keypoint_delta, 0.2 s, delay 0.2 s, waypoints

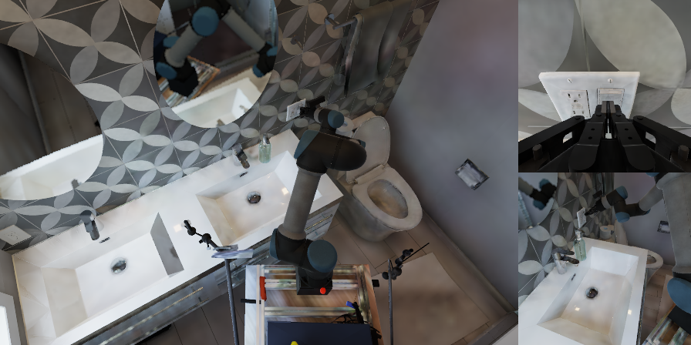R 233 1300 1214, -42 55 73, 87 0 50, 1. Camera 1472, 0 85 53, 100 0 0

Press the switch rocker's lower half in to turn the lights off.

R500499502504500503497500498
